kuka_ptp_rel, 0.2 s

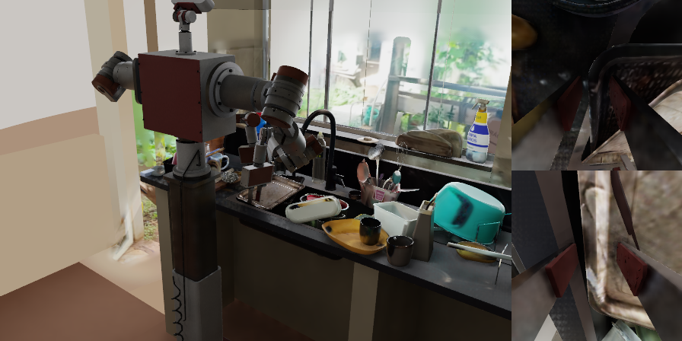R joints 146 -106 -142 -43 41 92 -35, 404 36 20, -9 9 -99, 99 -13 -10, 41. L joints -129 -98 133 -51 -27 78 -52, 615 170 32, 5 -17 -98, 27 -95 17, 28. Torso joints 364. Base. Camera -1128 -1171 867, 74 58 -34, 62 -79 0

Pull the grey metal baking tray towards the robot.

R: PTP_REL {A1 -0.04, A2 -0.10, A3 -0.22, A4 0.88, A5 0.00, A6 -0.84, A7 -0.38}
R: GRIP(39.9)
L: PTP_REL {A1 -0.02, A2 -0.32, A3 0.03, A4 1.29, A5 -0.08, A6 -1.26, A7 0.38}
L: GRIP(26.7)
